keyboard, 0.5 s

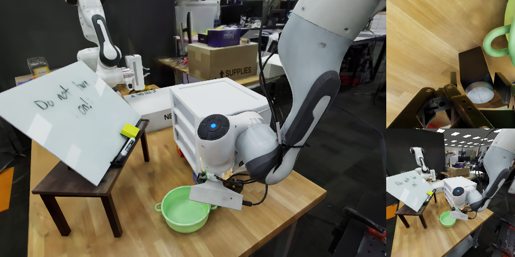R 73 546 520, 11 93 34, -96 1 29, 53. Camera 594, -2 49 87, 100 4 0

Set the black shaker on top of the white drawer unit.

> r12 x49
